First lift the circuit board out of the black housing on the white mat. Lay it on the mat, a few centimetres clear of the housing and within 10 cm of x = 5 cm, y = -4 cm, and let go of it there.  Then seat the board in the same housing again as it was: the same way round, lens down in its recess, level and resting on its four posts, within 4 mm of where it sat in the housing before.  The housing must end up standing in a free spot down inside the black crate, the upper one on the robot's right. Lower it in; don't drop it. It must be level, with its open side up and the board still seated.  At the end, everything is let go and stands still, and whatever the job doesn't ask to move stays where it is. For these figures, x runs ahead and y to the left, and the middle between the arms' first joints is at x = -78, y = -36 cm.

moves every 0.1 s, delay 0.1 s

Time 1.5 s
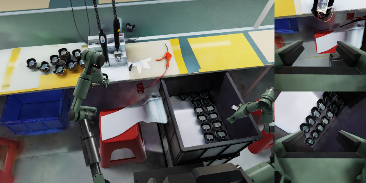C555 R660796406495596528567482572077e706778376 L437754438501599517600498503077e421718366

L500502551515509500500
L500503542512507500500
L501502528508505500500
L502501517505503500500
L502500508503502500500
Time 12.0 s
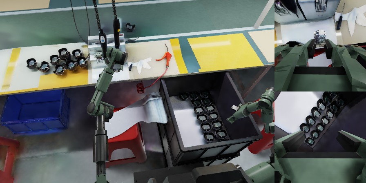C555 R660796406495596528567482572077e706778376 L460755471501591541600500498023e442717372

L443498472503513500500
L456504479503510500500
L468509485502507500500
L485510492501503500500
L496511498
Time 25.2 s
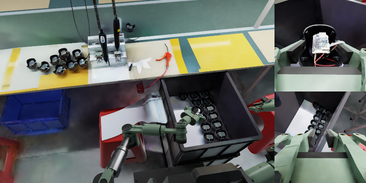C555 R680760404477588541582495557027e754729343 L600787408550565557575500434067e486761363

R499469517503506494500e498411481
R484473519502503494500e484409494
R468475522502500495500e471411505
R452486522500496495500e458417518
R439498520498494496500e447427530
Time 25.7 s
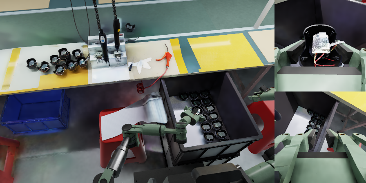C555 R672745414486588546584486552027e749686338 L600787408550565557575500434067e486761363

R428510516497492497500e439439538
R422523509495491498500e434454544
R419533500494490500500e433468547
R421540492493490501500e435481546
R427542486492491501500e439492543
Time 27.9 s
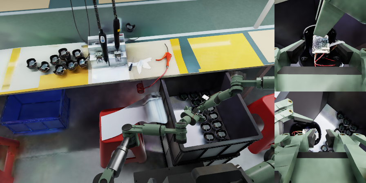C555 R603780413474594524567500574025e691662378 L600787408550565557575500434067e486761363

R500500500500500500485
R500501500500500500488
R500500500500500500490
R500500500500500500495
hold
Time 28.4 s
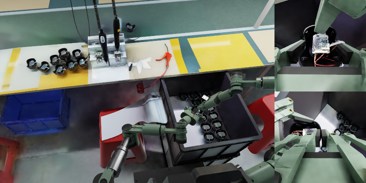C555 R603780413474594524567500574003e691662378 L600787408550565557575500434067e486761363

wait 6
L500500500500500500514
L500500500500500500508
L500500500500500500507
hold
hold
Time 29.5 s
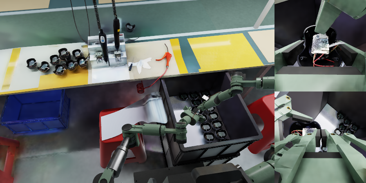C555 R603780413474594524568500574003e691662378 L600787408550565558575500434073e486761363

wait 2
L496495495
L492490491
L483478481
L475468472e485477513
R500508500 L470462467e485470515
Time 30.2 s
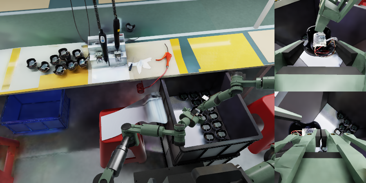C555 R603780413474594524567500574003e691662379 L596780401551565557575499434073e485759365

R500516500 L467459467
R500528500 L472464470
R500536500 L477471475
R501540499 L485481484
R501540499 L491488490e496482505
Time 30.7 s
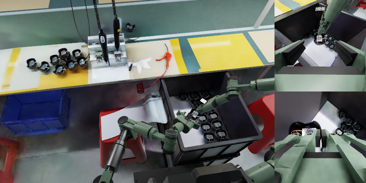C555 R603790413474594524568500573003e687665382 L583764387551565557575500434073e481749369

R501540499 L496495495e495484505
R500540499 L498498499
R500540498 L500499500
R500540499
R500540499
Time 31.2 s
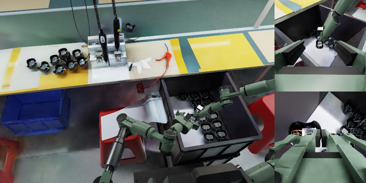C555 R603813413474594524568500573003e676675391 L580760384551564557575500434073e480743371

R500540499 Le496493502
R500540499 Le495491503
R501540498
R501540498
R500541498
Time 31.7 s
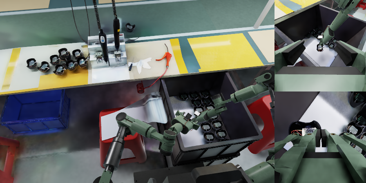C555 R604834413474594524568500574003e669690398 L580760384551564557575500434073e479741372

R500541499
R501540499
R501534498
R500529498 Le496492502
R500520499 Le496492502
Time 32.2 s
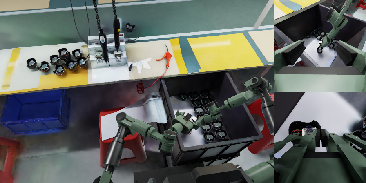C555 R604853413474594524567500574003e667708403 L580760384551564557575500434073e479741372

R500512499
R500505499
hold
hold
hold
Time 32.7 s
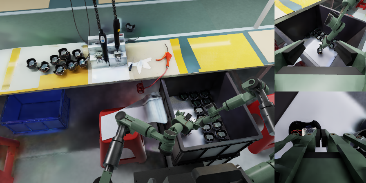C555 R604858413475594524567500574003e667713403 L580760384551564557575500434073e478739372

R500501500
R500502500
R500502500
R500502501
R500502500
R500502500
R500503500
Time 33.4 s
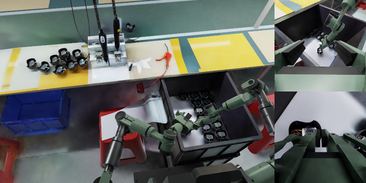C555 R604859413475594524567500574003e667714404 L580760384551564557575500434073e478739372

R500503500
R501502500
R500502500
R500502500
R500503500
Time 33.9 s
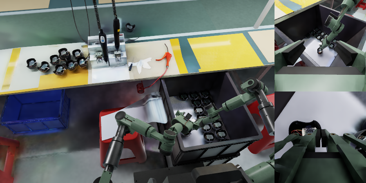C555 R604860413475594524567500574003e667715404 L580760384551564557575500434073e478739372

R500503500
R500502500
R500500500
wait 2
R501499500
R501498500
hold
R500500499500500500517
R500500500500500500517
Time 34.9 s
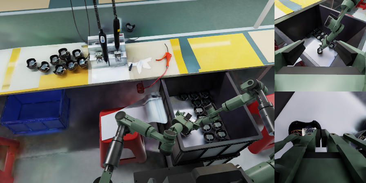C555 R604860413475594524567499574003e667715404 L580760384551564557575500434073e478739372

R500500500500500500516
R500500500500500500505
hold
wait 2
R500493500
R500487500
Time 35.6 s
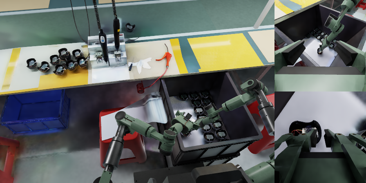C555 R604860412475594524567500574019e667714403 L580760384551564557575500434073e478739372

R500476500500500500512
R500468500500500500512
R500459502500500500531
R500454502500500500525
R499457502501500500534
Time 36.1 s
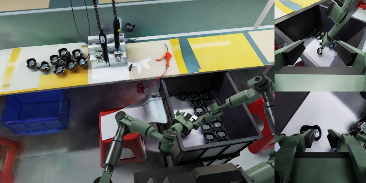C555 R604844412475594523567500574042e668701401 L580760384551564557575500434073e478739372

R499463502501501500521
R500475501500501500519
R500484501500500501509
R500493500500500501505
R500497501
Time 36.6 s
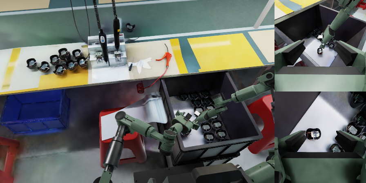C555 R604830413474594524567500574073e671688397 L580760384551564557575500434073e478739372

hold
hold
hold
hold
hold
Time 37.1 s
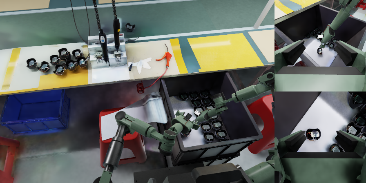C555 R604830413474594524567500574073e671687397 L580760384551564557575500434073e478739372

hold
hold
hold
hold
hold
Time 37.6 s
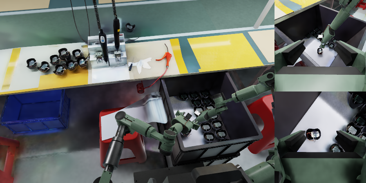C555 R604830413474594524568500574073e671687397 L580760384551564557575500434073e478739372

hold
hold
hold
hold
